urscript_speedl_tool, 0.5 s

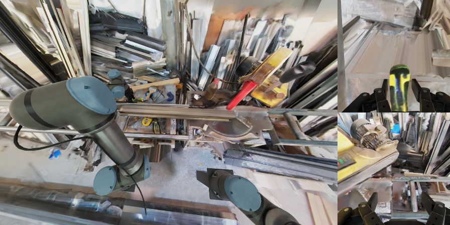R 698 340 249, 6 87 49, 100 -4 -6, 88. L -368 760 529, 4 100 0, -3 0 100, 52. Camera 777, -4 89 46, 100 5 0

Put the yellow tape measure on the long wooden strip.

speedl(in_tool([0.000, 0.000, 0.000, 0.00, 0.00, 0.00]), a=5) # right
rq_move(0) # right
speedl(in_tool([-0.008, -0.012, -0.070, 0.00, -0.04, -0.18]), a=5) # left
rq_move(106) # left
